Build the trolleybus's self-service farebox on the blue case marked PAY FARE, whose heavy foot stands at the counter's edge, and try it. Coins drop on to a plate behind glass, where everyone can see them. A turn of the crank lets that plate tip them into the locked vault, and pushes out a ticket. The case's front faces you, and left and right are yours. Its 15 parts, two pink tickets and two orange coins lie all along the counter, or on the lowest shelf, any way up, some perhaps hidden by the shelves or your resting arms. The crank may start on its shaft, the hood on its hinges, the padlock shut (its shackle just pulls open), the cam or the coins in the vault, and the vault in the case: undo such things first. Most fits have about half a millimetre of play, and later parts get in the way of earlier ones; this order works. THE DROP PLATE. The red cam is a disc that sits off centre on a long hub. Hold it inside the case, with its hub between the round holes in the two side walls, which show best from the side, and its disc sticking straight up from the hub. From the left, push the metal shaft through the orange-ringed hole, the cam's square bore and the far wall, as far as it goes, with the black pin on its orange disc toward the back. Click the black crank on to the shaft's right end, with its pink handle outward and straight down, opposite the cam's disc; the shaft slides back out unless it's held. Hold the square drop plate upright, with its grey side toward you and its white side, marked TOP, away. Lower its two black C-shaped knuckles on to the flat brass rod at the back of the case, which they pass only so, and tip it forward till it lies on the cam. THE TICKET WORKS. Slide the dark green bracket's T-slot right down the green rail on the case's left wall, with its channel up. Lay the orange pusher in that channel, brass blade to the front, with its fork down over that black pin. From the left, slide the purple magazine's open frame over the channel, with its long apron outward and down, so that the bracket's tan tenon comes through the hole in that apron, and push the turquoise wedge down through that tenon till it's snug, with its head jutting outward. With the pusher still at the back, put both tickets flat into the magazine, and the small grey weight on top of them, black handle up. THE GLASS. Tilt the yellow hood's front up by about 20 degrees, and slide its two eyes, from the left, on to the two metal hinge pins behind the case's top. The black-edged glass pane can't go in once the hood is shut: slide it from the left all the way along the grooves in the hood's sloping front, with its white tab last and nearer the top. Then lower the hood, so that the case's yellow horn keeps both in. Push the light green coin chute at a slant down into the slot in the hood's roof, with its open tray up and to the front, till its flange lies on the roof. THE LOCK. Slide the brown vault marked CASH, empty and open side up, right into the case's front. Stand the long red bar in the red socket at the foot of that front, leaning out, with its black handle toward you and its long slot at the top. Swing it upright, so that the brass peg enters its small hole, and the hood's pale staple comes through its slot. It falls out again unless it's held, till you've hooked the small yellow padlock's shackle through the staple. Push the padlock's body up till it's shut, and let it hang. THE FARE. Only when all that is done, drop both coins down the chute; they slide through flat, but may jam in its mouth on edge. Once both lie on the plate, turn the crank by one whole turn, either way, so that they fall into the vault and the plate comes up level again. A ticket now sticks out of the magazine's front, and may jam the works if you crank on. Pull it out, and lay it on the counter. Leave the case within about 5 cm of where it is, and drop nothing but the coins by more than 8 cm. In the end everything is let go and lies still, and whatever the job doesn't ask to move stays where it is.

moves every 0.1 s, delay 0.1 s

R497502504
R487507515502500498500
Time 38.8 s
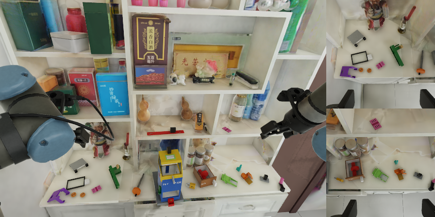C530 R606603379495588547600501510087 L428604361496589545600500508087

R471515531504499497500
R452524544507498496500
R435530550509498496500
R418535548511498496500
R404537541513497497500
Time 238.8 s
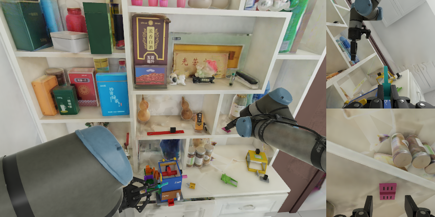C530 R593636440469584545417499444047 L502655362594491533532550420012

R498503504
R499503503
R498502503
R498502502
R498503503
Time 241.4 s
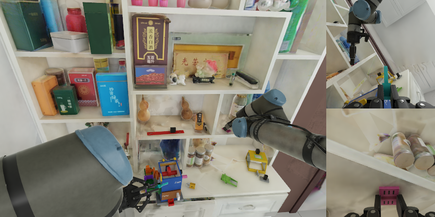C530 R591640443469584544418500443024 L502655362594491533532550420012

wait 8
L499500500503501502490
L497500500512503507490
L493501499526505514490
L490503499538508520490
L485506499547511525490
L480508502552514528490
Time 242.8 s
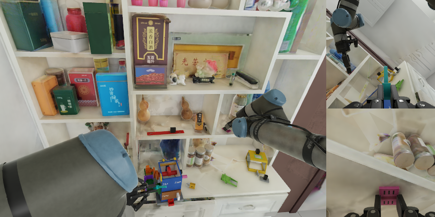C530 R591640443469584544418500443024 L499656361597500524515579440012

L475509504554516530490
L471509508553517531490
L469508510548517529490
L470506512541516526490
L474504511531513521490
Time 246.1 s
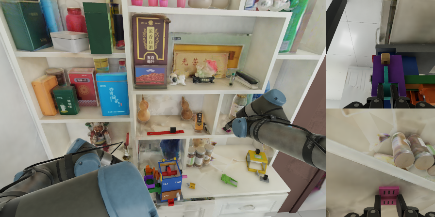C530 R591640443469584544418500443024 L483669376571570509484503599012

L500503499
L500502499
L500502500
L500503500
L500504500
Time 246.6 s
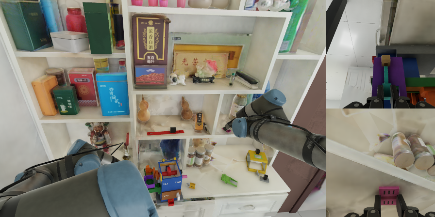C530 R591640443469584544418500443024 L483670376571570509484503599012

L500504500
L500503500
L500503500
L501503500
L501502499
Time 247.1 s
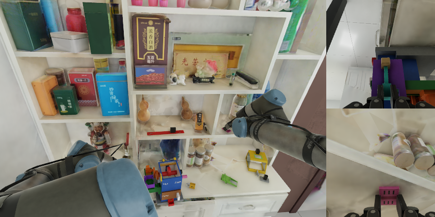C530 R591640443469584544418500443024 L483671376571570509484503599012

L500501499
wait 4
L501503500
L501505500
L501506500
L500505500
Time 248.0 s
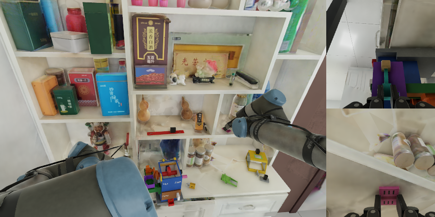C530 R591640443469584544418500443024 L483673376571570509484503599012

L501505500
L501505500
L501505500
L501504500
L501504500
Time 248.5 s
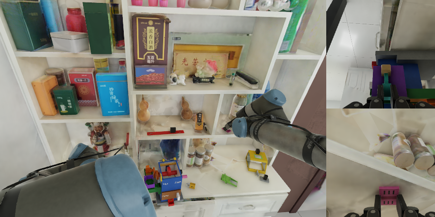C530 R591640443469584544418500443024 L484675376571570509484503599012

L501504500
L501504500
L501503500
L501503500
hold
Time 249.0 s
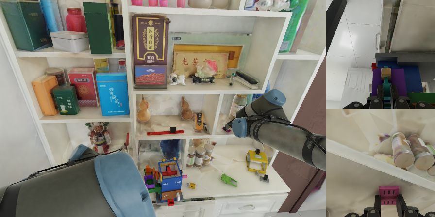C530 R591640443469584544418500443024 L484676376571570509484503599012

L501502500
L501502500
L501503500
L501503500
L501503500
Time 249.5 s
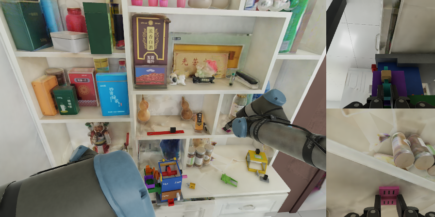C530 R591640443469584544418500443024 L484677376571570509484503599012

L501503500
L501503500
L501503500
L501502500
hold
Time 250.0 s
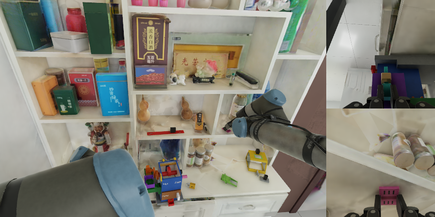C530 R591640443469584544418500443024 L484678376571570509484503599012

hold
hold
L501501499500500500514
L501501499500500500514
L501501499500500500514
L500500501500500500506
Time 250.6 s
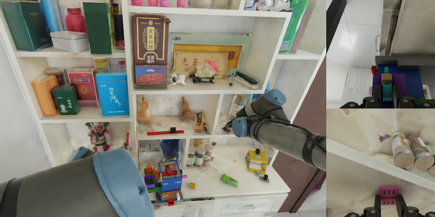C530 R591640443469584544418500443024 L484679376571570509484503599023

hold
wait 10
L490495497498499507500
L470485493496495519500
L461479491496493525500
L473485494498494516500
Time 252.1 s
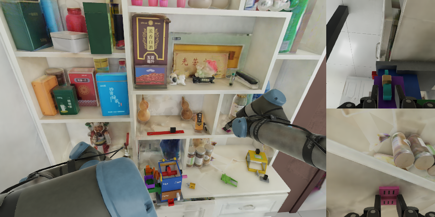C530 R591640443469584544418500443024 L478676375560579509480504598026

L492495498500498505500
hold
hold
hold
L489506503498498503500
L462520515495492510500
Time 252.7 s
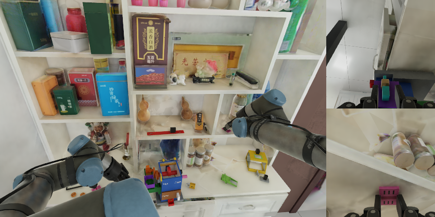C530 R591640443469584544418500443024 L473673374552585510476503597026

L425536529491484518500
L395547537490476525500
L385549534490473526500
L395542527492474524500
L427528516495482516500
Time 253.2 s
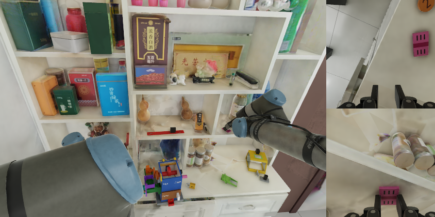C530 R591640443469584544418500443024 L436690385521597509448504585026

L465512507498491508500
L490503501
hold
hold
hold
L500503503500500500522
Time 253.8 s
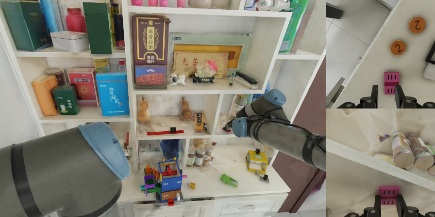C530 R591640443469584544418500443024 L422695388510599507438501578026

L500507505500500500522
L501509506500500500520
L501508505500500500508
L501507504
L500507504
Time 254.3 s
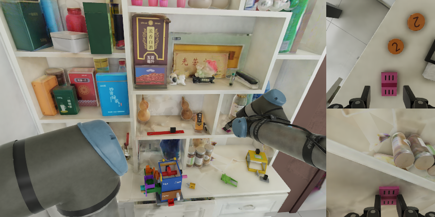C530 R591640443469584544418500443024 L422698390510599507438501578048

L501506503
L501506503
L501504502
L500505502
L500504502
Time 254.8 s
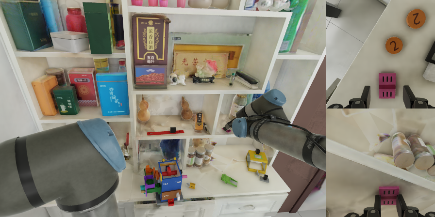C530 R591640443469584544418500443024 L422701391510599507438501578048

L501505501
L501504501
L501504500
L501504500
L501503500
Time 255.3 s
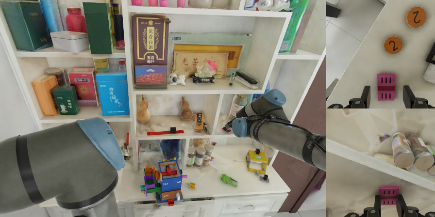C530 R591640443469584544418500443024 L422702391510599507438500578048

L501503500
L501503500
L501504500
L501504500
L501504500
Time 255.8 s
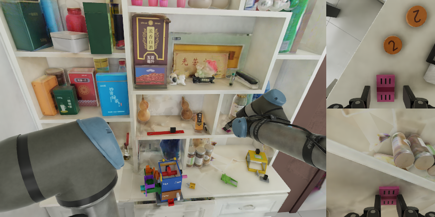C530 R591640443469584544418500443024 L422703392510599507438500578048

L501504500
L501504500
L501504500
L502502499
L501502499
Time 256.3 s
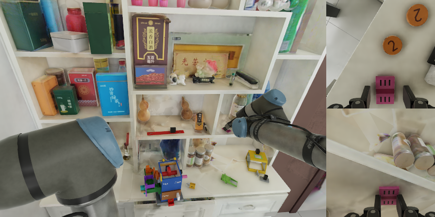C530 R591640443469584544418500443024 L422705392510599507438500578048

hold
hold
hold
L501500500500500501460
L501500500500500501460
L500500500499500500460
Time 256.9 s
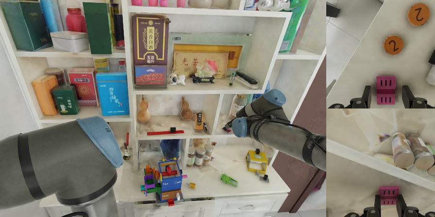C530 R591640443469584544418500443024 L423705392509599507438500578038

L500500500500500500469
L500500500500500500475
L500500500500500500475
L500500500499500500475
hold
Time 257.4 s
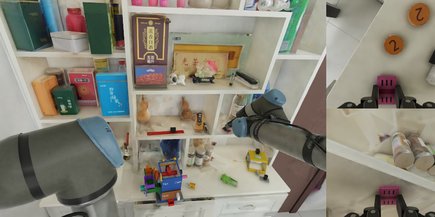C530 R591640443469584544418500443024 L423705392509599507438500578025

hold
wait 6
L501497499501501500490
L505490498502506500490
L510479497503512501490
L515468495504519502490
